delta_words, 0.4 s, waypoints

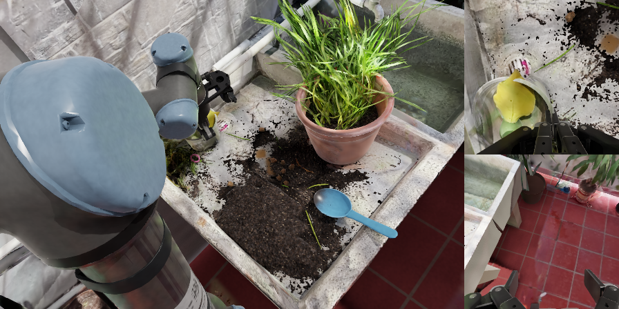R 459 340 94, 23 88 41, 89 -2 -45, 88. L -226 683 585, -8 99 13, 47 15 -87, 5. Camera 753, -18 79 59, 98 22 0

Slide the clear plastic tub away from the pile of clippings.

L right 17 near 18 tipaway 0 close 5
